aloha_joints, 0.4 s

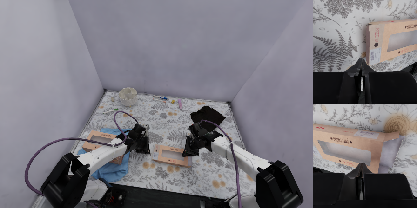R joints 30 92 59 -39 -13 39, 240 -94 64, 14 33 -93, -8 -93 -35, 0. L joints -28 80 42 -22 14 -32, 236 114 53, 32 -44 -84, -7 -89 44, 0. Camera -42 64 805, 66 4 -75, 10 -99 3
[-0.484, 1.404, 0.738, -0.387, 0.250, -0.551, 0.00, 0.530, 1.609, 1.029, -0.685, -0.226, 0.679, 0.00]

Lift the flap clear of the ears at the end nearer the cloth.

[-0.483, 1.403, 0.732, -0.375, 0.245, -0.552, 0.00, 0.522, 1.614, 1.039, -0.678, -0.249, 0.671, 0.00]
